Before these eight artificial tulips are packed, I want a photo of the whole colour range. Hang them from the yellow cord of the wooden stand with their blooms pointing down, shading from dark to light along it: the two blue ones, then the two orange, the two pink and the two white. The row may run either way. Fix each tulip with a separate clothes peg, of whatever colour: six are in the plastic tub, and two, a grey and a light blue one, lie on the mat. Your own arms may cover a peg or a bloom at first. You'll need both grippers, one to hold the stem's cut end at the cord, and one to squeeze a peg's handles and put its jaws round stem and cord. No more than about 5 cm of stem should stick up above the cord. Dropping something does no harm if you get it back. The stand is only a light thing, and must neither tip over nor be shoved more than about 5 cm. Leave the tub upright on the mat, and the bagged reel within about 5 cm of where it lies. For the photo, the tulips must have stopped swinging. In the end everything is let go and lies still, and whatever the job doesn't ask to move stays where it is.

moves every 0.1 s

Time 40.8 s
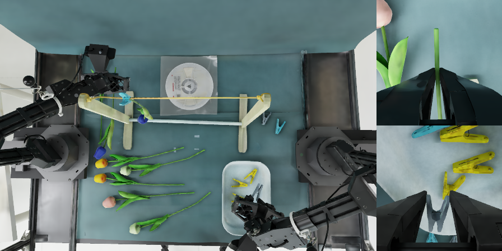C584 R548722210512595527407501537022 L429726313503592539599502489002

R498476499
R498491500
R498494499
R497495499
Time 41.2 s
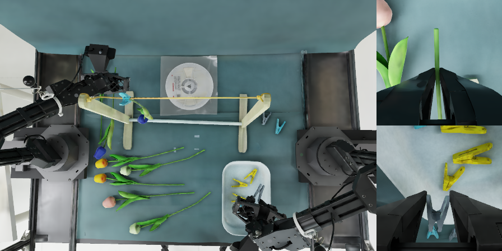C584 R548720210512595527407501537022 L429726313503592539599502489002

R497495499
R498496499
R499498500
hold
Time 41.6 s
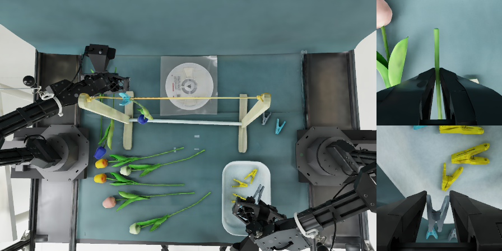C584 R547719209511596527407501537022 L429726313503592539599502489002

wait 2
R497489501498501502500 L496489499501499501498
R495480502498501503500 L492479498502499501498
R488466506495504506500 L481462493506496503498
R483459511493507508500 L472450489509495506498
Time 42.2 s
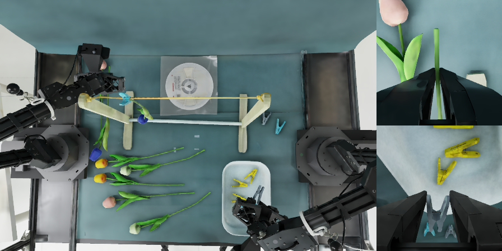C584 R545710210507597522408497538022 L425717312499591542599505491002

R477454516490509512500 L465443483511493508498
R475453519489510514500 L461443479512492509498
R472450521488511516500 L464442475514493509498
R470448522487511518500 L467441473515493509498
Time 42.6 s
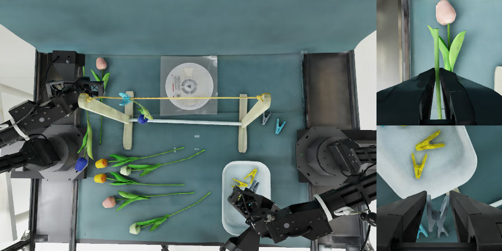C584 R536693216491599509414488550022 L412697304486583555599516501002

R468445525487511520500 L476441471517495508498
R466442527487511521500 L484439471518497507498
R465442528487511522500 L497442471519500505498
R464442529487511522500 L506445470519501505498
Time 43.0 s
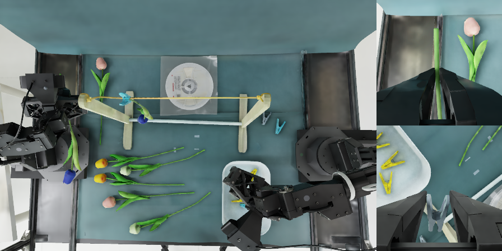C584 R525673226466594497426475562022 L407678293479568570597522507002

R464442531487512523500 L519451468521504504498
R464442532488512523500 L528455465523506504498
R464443533489511523489 L539460460526508502498
R464444533489511523489 L544462457529509499498
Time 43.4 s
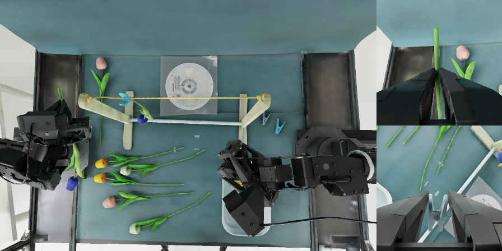C584 R514653237441580491443466575016 L417663280485545588597523505002

R463444534489511523492 L550466455531510495498
R462446535489511523500 L554469456531510493498
R460450535490511522500 L560473462531510490498
R459452537490511522500 L565476468531510488498
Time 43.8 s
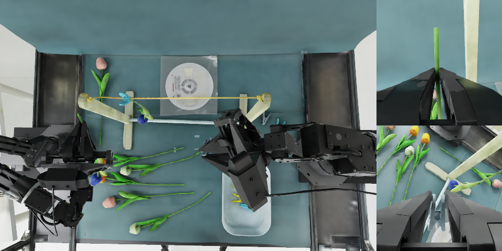C584 R502633249420559492464461585012 L436654266500511599599514498002

R458458538489510521500 L570481480530510488498
R458463540489510520500 L573484489529511489498
R457473543488511518500 L572487504527512491498
R456481544488511516500 L571488514526513492498
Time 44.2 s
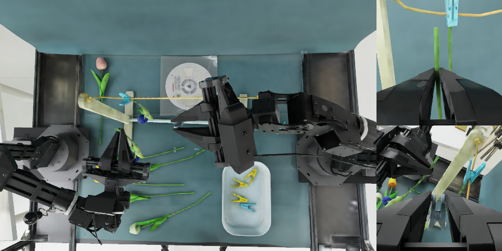C584 R489620262407538497483465592012 L461650262515476596599504486002

R454493539490509512500 L556490527521512495498
R453503533491507509500 L541492535516510497498
R461508520494505505500 L519494537510506498498
R471509511495503503500 L504497534505502499498
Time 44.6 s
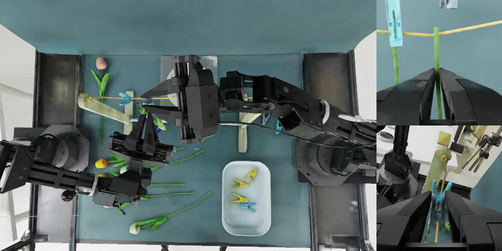C584 R476620272404529502493470595012 L474648273524460589597504476002

R483506505497501502500 L498498524
R491503503 L495497517
R495500502 L495496509
R496500501 L495495506
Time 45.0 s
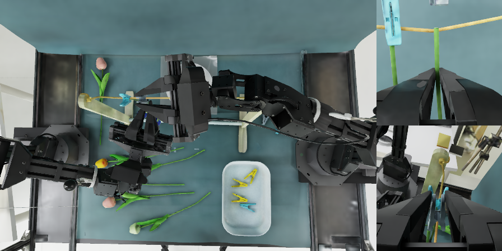C584 R474620273404528502493472596012 L474649277525460588597505475002

R496502502 L496495504
R496502501 L496495503
R497502501 L497496503
R498501501 L496495504
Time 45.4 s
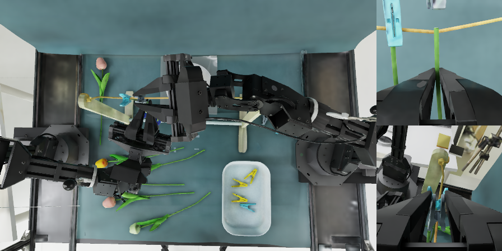C584 R473621273404527502494472596012 L473648277525460588597504475002

L497496503
L498497502
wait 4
R500500500 L500501501
R499500499
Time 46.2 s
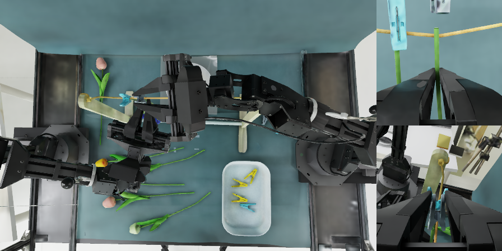C584 R473621273404527502494472596012 L473648278524459588597503476002

R498502499
R497504499 L500501501
R498507500
R499510501
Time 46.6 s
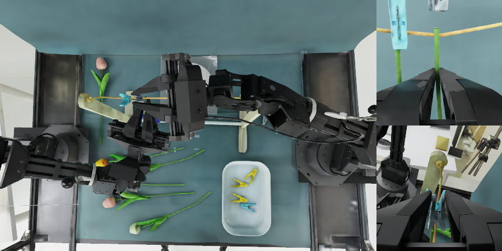C584 R472621274403526502495472596012 L473648278523459588597503476002

R499514501
R500515500
R501513501500501498500
R502510502
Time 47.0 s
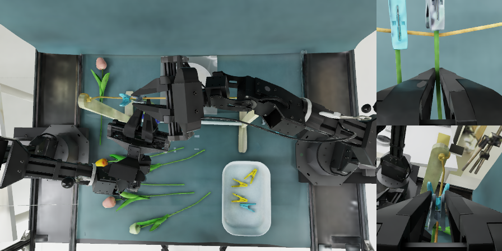C584 R471625274404527502494473596012 L473648279523459588597503476002

R503509502500502499500
R503509502
R504507501
R504505500
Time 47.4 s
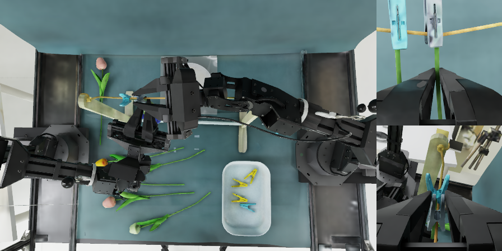C584 R471628275404528503496473596012 L473648279524459588597503476002

R505502499
R505501499
R504502499
R504501499
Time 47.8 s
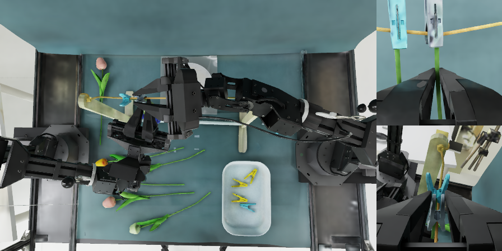C584 R471628275404527504496473596012 L473648279524459588597503475002

R504501499
R504501499
R503501499
R502502500
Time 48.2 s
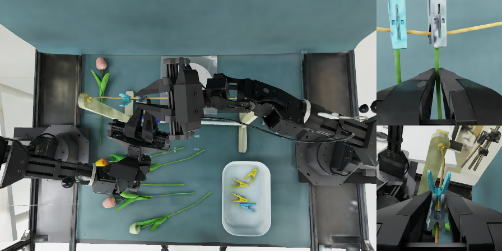C584 R472628275404527504496473596012 L473648279524459588597503475002

hold
hold
hold
hold
R500501501500501500514
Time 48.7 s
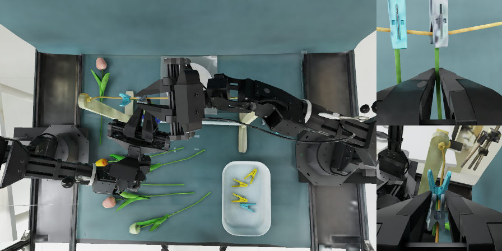C584 R472628275404527504496473596014 L473648279524459588597503475002

R500501501500501500514
R500500500500501500509
hold
hold
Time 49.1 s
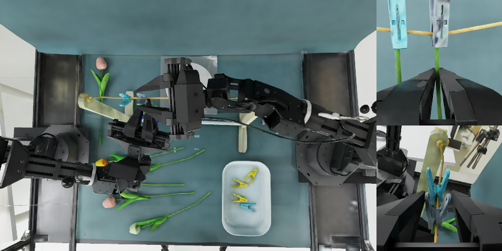C584 R472629275404528505497473596025 L473648279524459588597503476002

R500499498
hold
hold
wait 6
R500499500501499500509 L500499500500500500514
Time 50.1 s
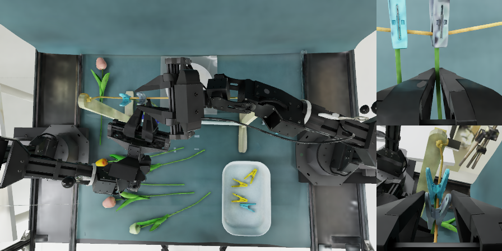C584 R472629275404528505497473596026 L473648279523459588597503476003

R500499500501499500509 L500499500500500500513
R500499499500499500506 L500500499500501500510
hold
hold
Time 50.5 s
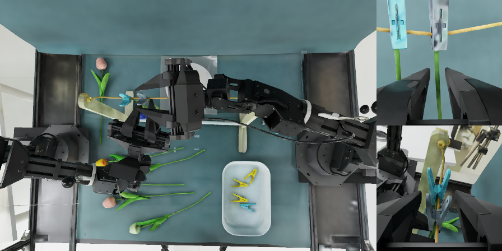C584 R472629275404528504496473596032 L473648279524459588597503475014

R500499501
hold
R506491497 L497499489
R513482495 L494499478
R523483484503499497500 L493507462495502505500
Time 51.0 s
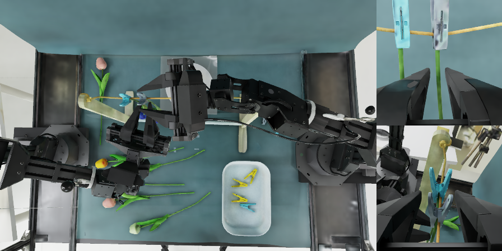C584 R475627274404529504496473596032 L472648275524460588597504475014

R530488473507497493500 L493514452489504511500
R532508462510493488506 L497523461483507518506
R532529456511491483506 L500530473479509522506
R532543458510491480500 L502536486476510524500
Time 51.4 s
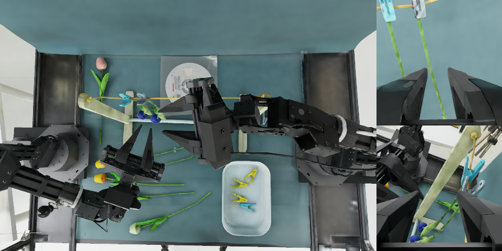C584 R486628261409541501484463592037 L471657262538484591592520465020

R534550459510491479500 L504539490475511524500
R535554462509491478500 L504541491475512523500
R536558464508491477500 L504542491476513523500
R536561468507492477500 L504542492477513521500
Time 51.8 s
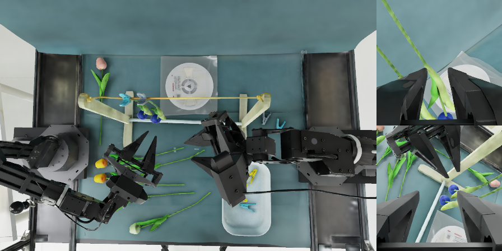C584 R499644247422563496464460584037 L472671259550523583577533445020

R537564470506493476500 L504543492477513520500
R538565472505493476500 L503542494478513518500
R538565475505493476500 L502542493479513516500
R538566478506493476500 L503541490480513514500
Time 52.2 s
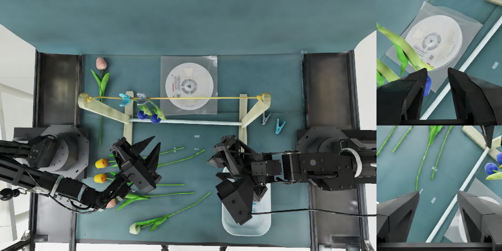C584 R512664237442581494447468578037 L473686256553555565558532425020

R539567478506493476500 L503541487481513513500
R540567480506493477500 L503540485482513511500
R540566481506493477500 L503540482482514509500
R540567483507494477500 L502541483483513508500
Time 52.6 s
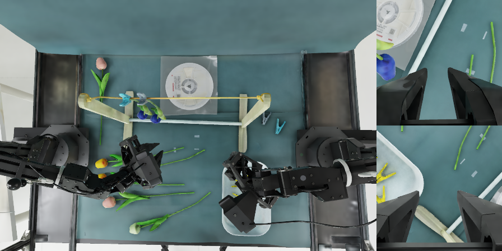C584 R526684230464593495433478571037 L474700251553574542540523411020

R540568483507493476500 L502543484483512507500
R540570485508493476500 L501546489485509506500
R539570487508493476500 L500547492486507505500
R534565490508493479500 L499544497488504503500
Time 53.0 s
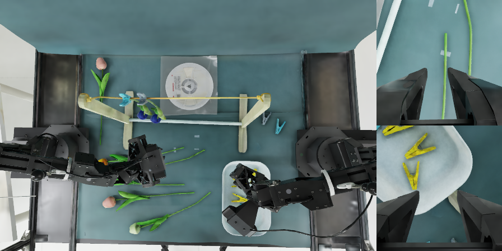C584 R538704224488599499424491564037 L474715247551583523528509404020

R531559493507494482500 L499542501489502502500
R523550497505496487500 L498537502492500501500
R518544499504498490500 L499532502495500501500
R513533501503499493500 L499524500497500501500
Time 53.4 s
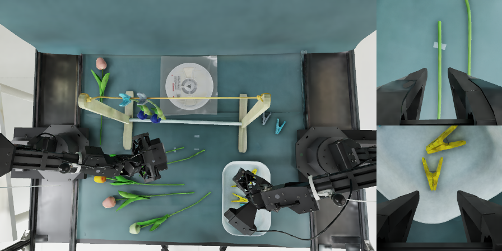C584 R545718222500600503420498560037 L473726248550585516526503404020

R509526501503499495500 L499518499
R507517501502499496500 L500510500
R507513502502500496500 L500506500
R507511503502500496500 L500503500
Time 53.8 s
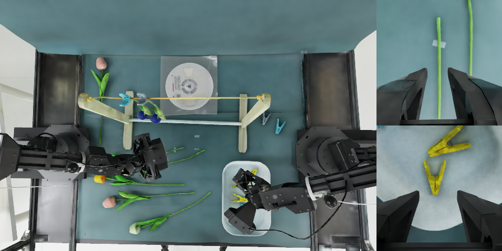C584 R545721222501600503420498560037 L473729248550585516526502404020

R507510502502500496500 L500503500
R507509502502500496500 L500503499
R507509502502500496500 L500503500
R505507502502500497500 L500502500
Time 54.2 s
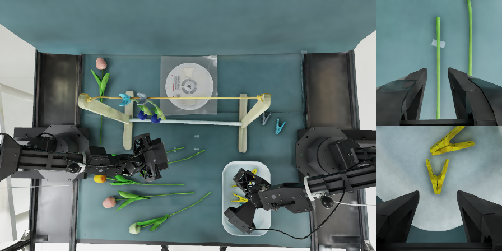C584 R546723222503600504420500560037 L473730248550585515526502404020

R503504501
R502502501
hold
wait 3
R500510501505500496510 L507507502
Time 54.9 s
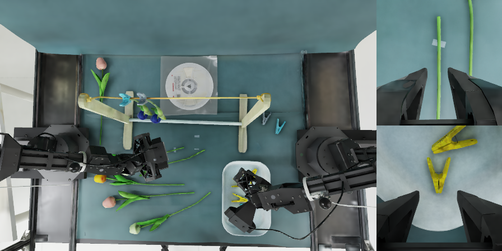C584 R547724223505600506420500560039 L473730248549586515527501404020

R500519502509500493510 L514513505
R499527501512499492507 L520518505
R496529499511499493500 L524518505
R496528498508499495500 L519517503
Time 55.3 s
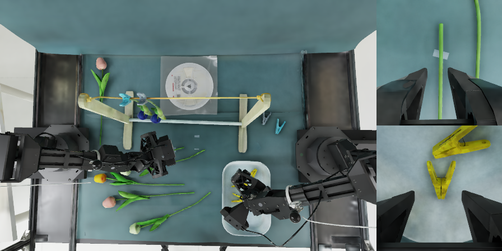C584 R548734224516597519420501561046 L477738250548586515528501404020

R495525499504499498500 L514514502
R494518498 L509510500
R495514498 L507506499
R496509498 L506503499
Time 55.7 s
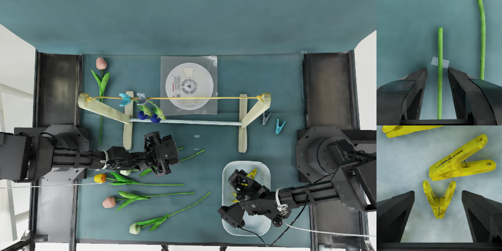C584 R548741223517596521420501560046 L479743250548586515528501404020

R498507499 L506502499
R499505499 L505500499
R500504500 L504500499
R500503500500500500473 L504500500500501499480
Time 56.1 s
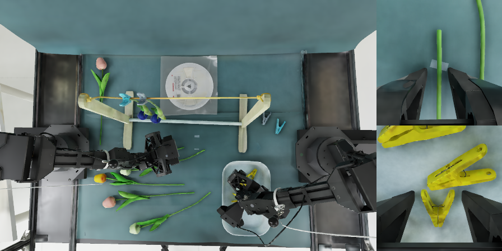C584 R547743223517596521420501560041 L480743250549586515527501404015

R500501500500500500473 L503500500500500500480
R500500500500500500483 L503500500500500500491
hold
hold
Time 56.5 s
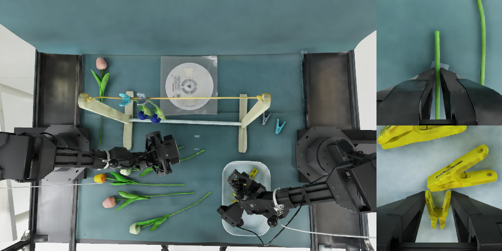C584 R547743223517596521420501560022 L480743251549586515528501404003

L502500499
L502500499
R500492500 L497494498
R500484500 L494487497
R499465499 L486473494
R497449498 L481460491
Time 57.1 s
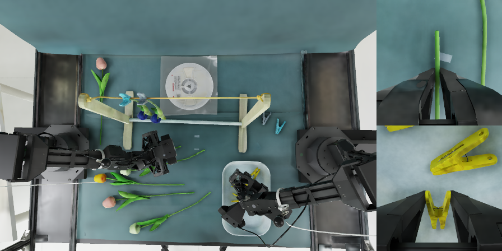C584 R548737224519596522421501561022 L476739251548586515528501404003

R495438497 L479456489
R495433497 L479457488
R496454497 L486473491
R497476498 L494487494
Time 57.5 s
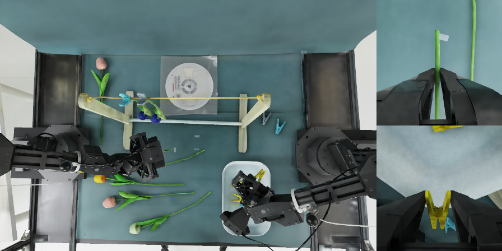C584 R548720224518596522421501561022 L470728248548586515529501404003

R496491498 L499495496
R495493497 L500496496
R495494497 L501496497
R495494498 L501496497
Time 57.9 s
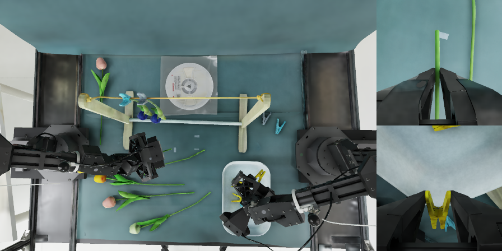C584 R548719223518596522421501561022 L470727248548586515529500404003

R497496498 L500497497
R498497499 L500498497
R499498500 L501498499
hold
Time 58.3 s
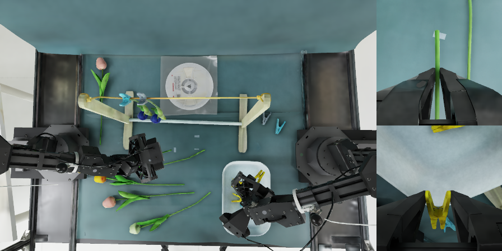C584 R547718223517596521420500561022 L470727247549586515528501404003

hold
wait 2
R497490501499501502500 L501492500501500499498
R495479501499501503500 L502485500502499499498
R486461504495505509500 L505473500504496498498
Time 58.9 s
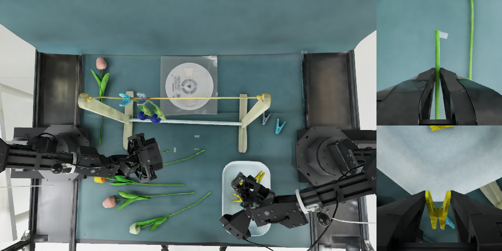C584 R546713223514597520421499561022 L469724248549586517528503404003

R479449507492509514500 L509464500506494496498
R472441512489512519500 L514457501509492493498
R470439514488513521500 L516455504512491492498
R468438516488513522500 L518453508515490490498
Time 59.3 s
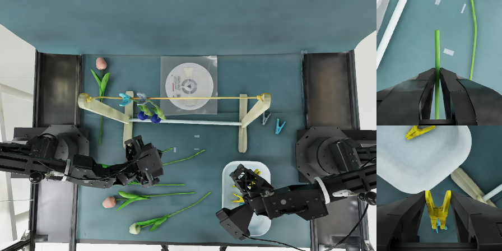C584 R537693227494600507431490571022 L473711248552580531538511408003

R467438516488513523500 L519452511516489488498
R467438518488513524500 L520452512518488486498
R467439520488512524500 L520453512519488485498
R466438522488512524500 L519455511521488484498
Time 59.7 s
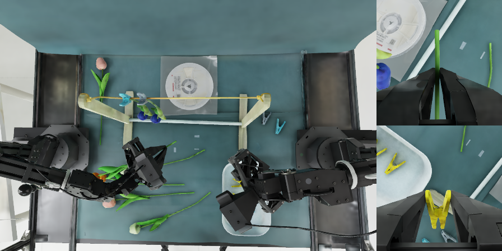C584 R526672233466594497446483582022 L478696252557562554553522418003

R466438523489512523500 L518454510522487483498
R466439525489513523500 L517454508524486481498
R466440526489512523500 L516453507524486480498
R466440529489512523488 L514452506524487477498
